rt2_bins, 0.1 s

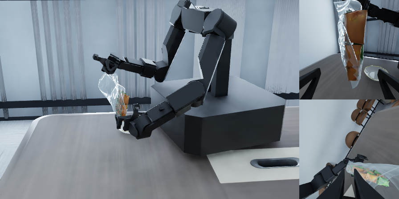R 490 -61 411, 35 93 -13, 43 -28 -86, 15. L 459 135 237, 18 -97 14, -98 -19 -6, 99. Camera 896 1689 906, -32 -88 -34, -94 34 0

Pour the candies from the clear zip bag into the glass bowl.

0 128 128 128 128 128 128 255 129 119 128 129 128 128 2
